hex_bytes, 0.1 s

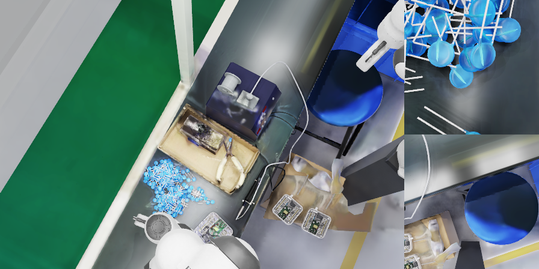R 503 1168 545, 0 100 0, 72 0 70, 78. L -114 1477 53, 1 100 0, 93 -1 -36, 12. Camera 1489, 0 97 25, 100 0 0

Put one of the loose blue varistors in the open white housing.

8008008008008008000027E481B806800800800E68
